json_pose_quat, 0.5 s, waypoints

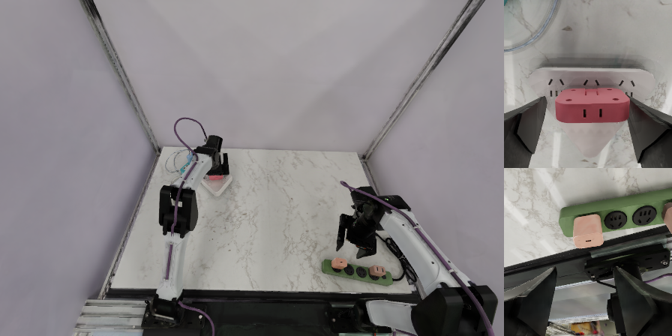R 191 -274 145, -2 0 -100, -34 -94 0, 64. L 547 241 66, 45 10 -89, 17 -99 -3, 85. Camera -41 72 876, 62 -1 -79, 2 -100 3
{"right": {"position": [0.191, -0.274, 0.145], "rotation": [0.000, 0.985, -0.175, -0.009], "gripper": 0.064}, "left": {"position": [0.547, 0.241, 0.066], "rotation": [0.034, -0.968, -0.077, -0.235], "gripper": 0.085}}

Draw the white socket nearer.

{"left": {"position": [0.554, 0.237, 0.065], "rotation": [0.019, -0.966, -0.076, -0.248]}}
